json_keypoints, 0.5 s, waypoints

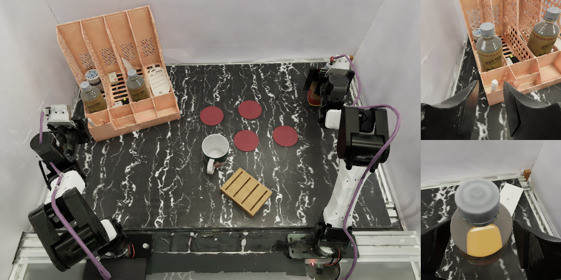R 569 -391 113, 97 -19 -15, -19 -98 0, 91. L 348 435 190, 100 3 -7, 3 -100 -6, 34. Camera -178 -3 938, 51 3 -86, 0 -100 -3
{"right": {"points": [452.2, -368.3, 131.2, 579.2, -336.4, 112.9, 558.2, -445.2, 113.2]}, "left": {"points": [228.2, 431.2, 198.2, 348.6, 407.9, 188.3, 347.1, 462.2, 191.8]}}

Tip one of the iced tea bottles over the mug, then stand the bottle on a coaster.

{"right": {"points": [451.9, -368.6, 124.2, 572.2, -368.3, 102.8, 563.6, -413.2, 102.8]}, "left": {"points": [228.2, 431.3, 198.2, 348.6, 407.9, 188.3, 347.1, 462.1, 191.7]}}
